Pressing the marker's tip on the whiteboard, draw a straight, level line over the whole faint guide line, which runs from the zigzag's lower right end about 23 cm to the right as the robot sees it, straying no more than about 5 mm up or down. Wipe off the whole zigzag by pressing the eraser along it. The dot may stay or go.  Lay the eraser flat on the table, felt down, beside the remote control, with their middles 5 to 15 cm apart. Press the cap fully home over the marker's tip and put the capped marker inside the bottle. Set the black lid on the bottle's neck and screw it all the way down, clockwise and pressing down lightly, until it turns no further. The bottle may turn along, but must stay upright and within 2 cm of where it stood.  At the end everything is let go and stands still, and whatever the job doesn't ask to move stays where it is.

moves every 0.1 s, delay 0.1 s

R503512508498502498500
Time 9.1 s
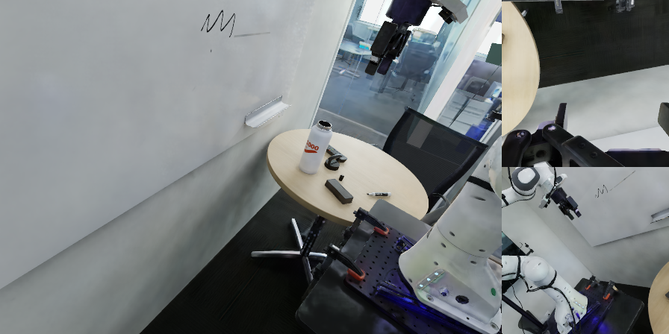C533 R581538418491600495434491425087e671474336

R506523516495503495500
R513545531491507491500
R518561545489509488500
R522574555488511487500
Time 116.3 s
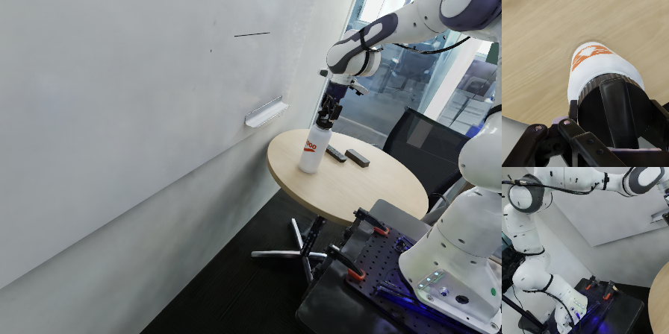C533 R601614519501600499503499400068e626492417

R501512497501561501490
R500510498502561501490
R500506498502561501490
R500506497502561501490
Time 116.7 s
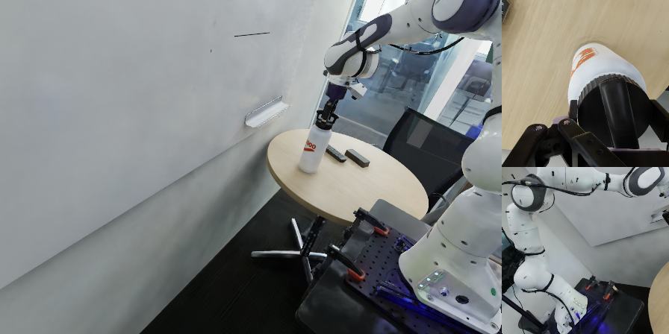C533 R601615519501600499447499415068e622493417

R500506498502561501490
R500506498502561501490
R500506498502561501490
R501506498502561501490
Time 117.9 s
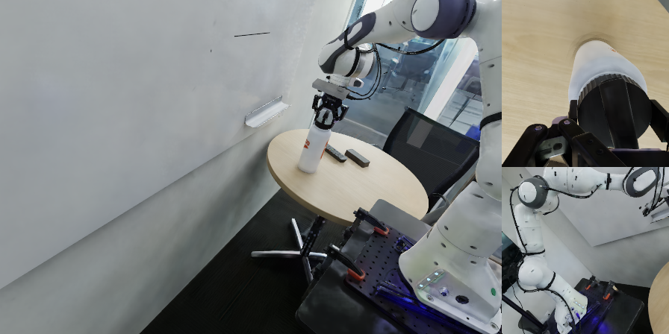C533 R600615519501600500427501568068e611494414

R504506496500559500490
R504505495499553500490
R504505495499547501490e495501499
R504505495499537501490e498501500
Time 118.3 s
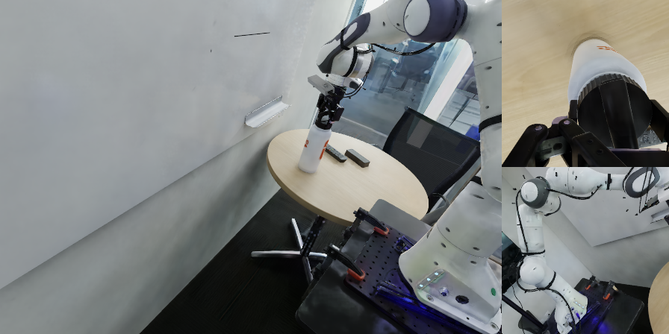C533 R600616519501600501473500596068e607495413

R504505495499529502490
R503505495499520502490
R503505494499513502490
R502505494498508501490
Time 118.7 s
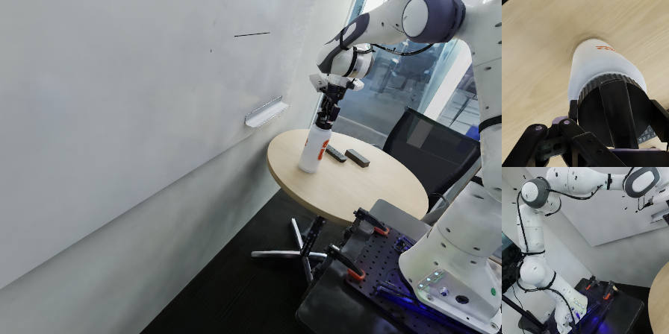C533 R601616520501600501497499600068e606495412

R502505494498506501490
R502505494498506501490
R502505494498505501490
R501505494498504501490
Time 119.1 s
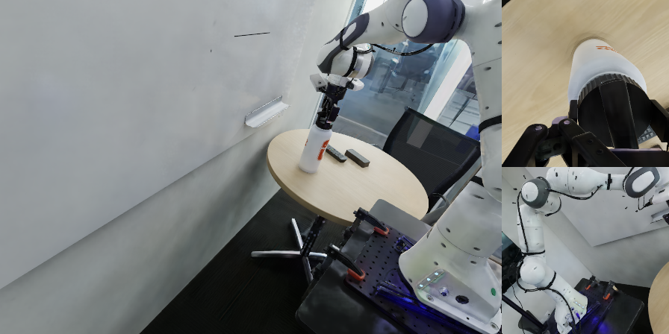C533 R601616519501600501500499600068e606495412

R501505494499503501490
R500505495
R500505495
R500505495
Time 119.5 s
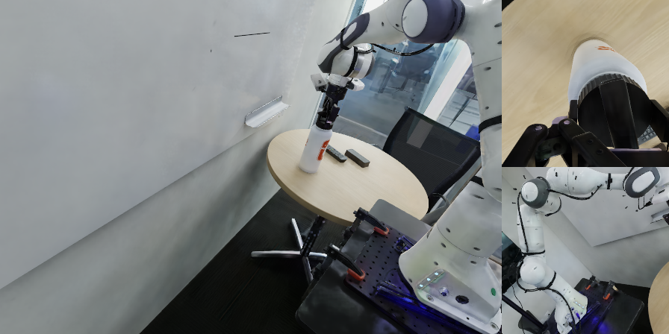C533 R601616519501600500503500600068e606495412

R500505495
R500505495
R500502497
R500499500
R500499500499499500519
R500500500499499500519
R500500500499499500518
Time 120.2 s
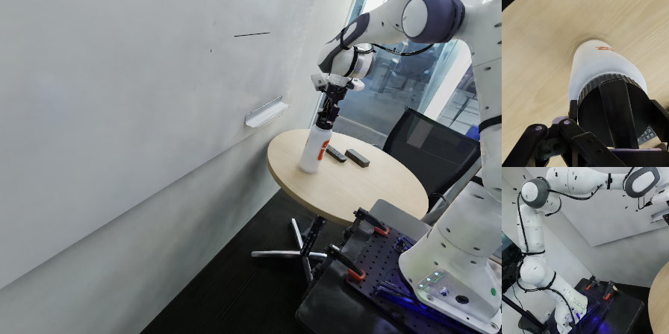C533 R601616519501600500504500600071e606495413

R500498502500499500513
R499495505
R499493506
R499493506
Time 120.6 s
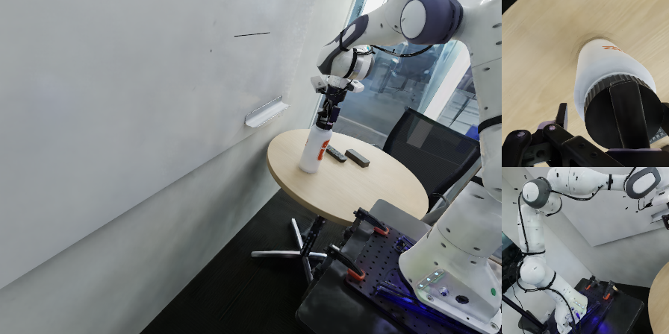C533 R602617518501600498504502600086e606496413

R499493506
R500494504
R501496503
R502497501
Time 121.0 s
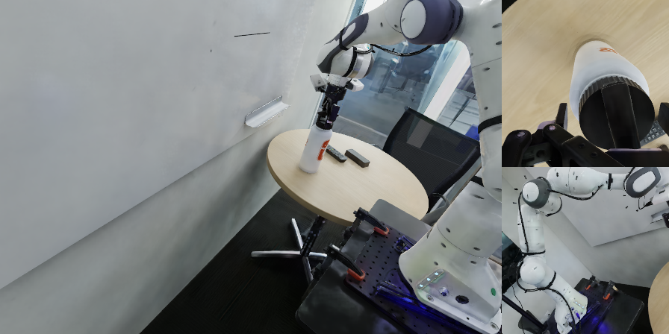C533 R601616519501600499503501600086e606496413

R502498500
R502486499
R501473498
R500454498
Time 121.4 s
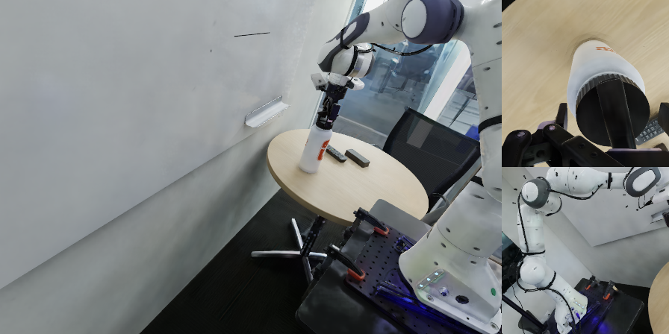C533 R601614520500600500504500600086e607495412

R500439497
R500434496
R500436495
R499451494
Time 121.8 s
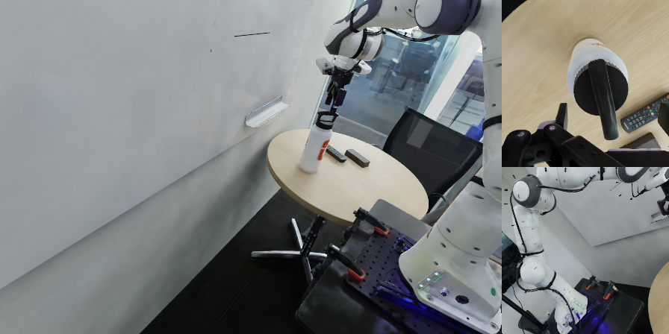C533 R601598521499600500501500600086e610489409

R499465495
R499483495
R499495497499502498500
R500502497499502497500
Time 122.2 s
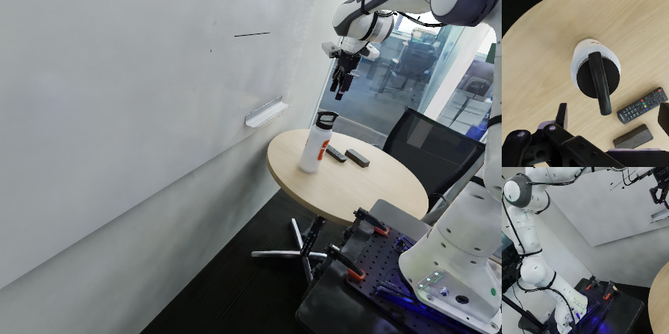C533 R601586520498600500501500600086e613485405

R500504498499502497500
R500504498499502497500
R499503499499502498500
R499503500
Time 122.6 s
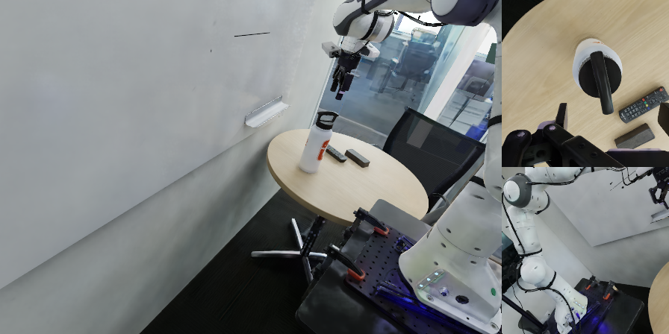C533 R601586519499600499502501600086e612485405

R500503501
R501503502
R501502502
R501501502
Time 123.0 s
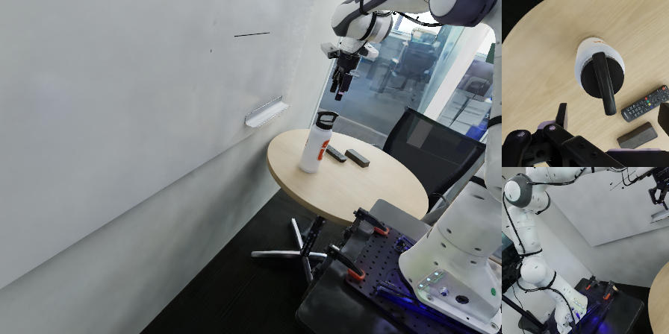C533 R601587519500600499503501600086e612485405

R500499502
hold
hold
hold
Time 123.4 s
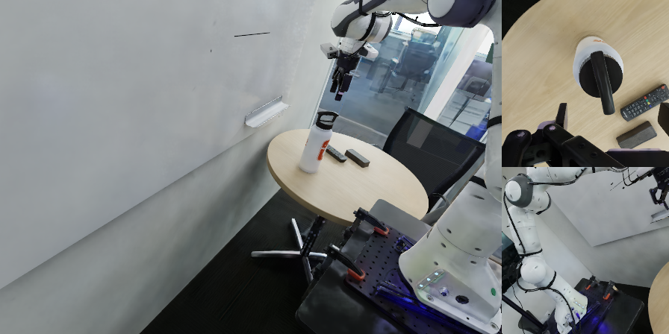C533 R601587520500600499503501600086e611485405

hold
hold
hold
hold
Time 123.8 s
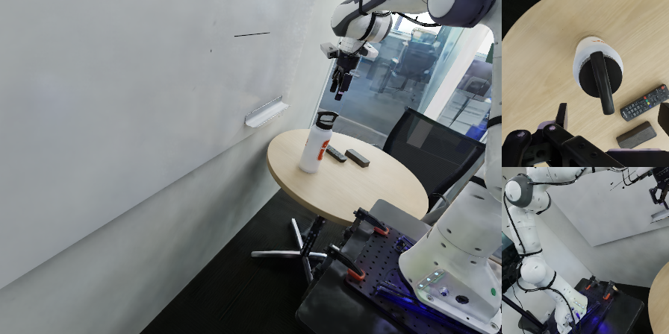C533 R601587519500600499503501600086e611485405

hold
hold
hold
hold
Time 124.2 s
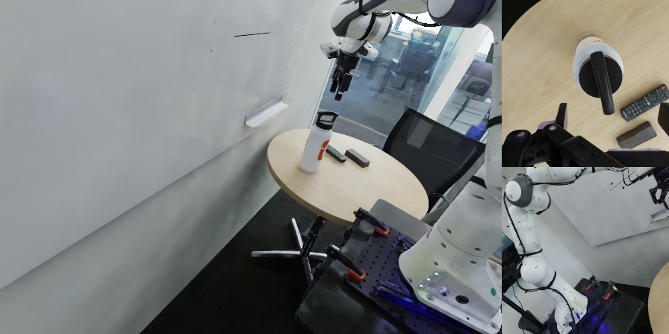C533 R601587519500600499503501600086e611485405

hold
hold
hold
hold
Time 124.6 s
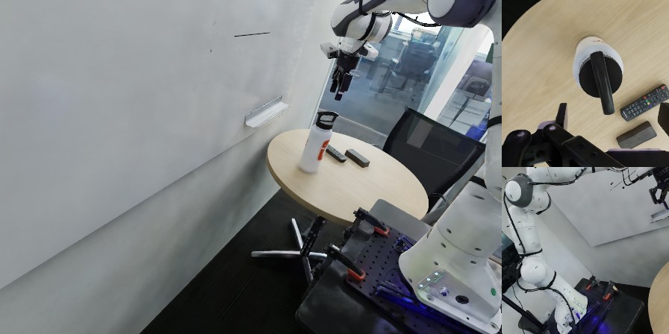C533 R601587519500600499503501600086e611485405

done
